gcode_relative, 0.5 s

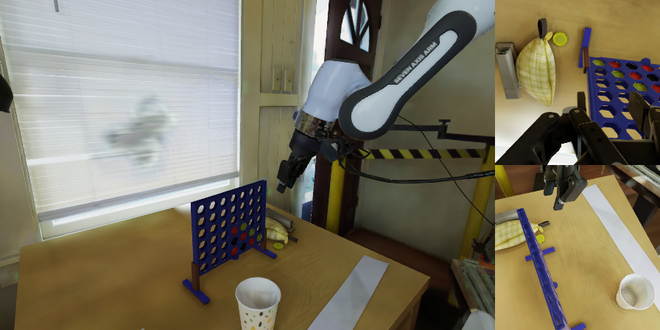R 568 -21 245, 35 -6 -93, 18 98 0, 47. Camera 363 636 479, 43 -87 -25, -89 -45 1

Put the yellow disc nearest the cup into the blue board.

G91 G1 X4.7 Y-26.0 Z-35.6 A0.6 B5.9 C20.4 S46.5
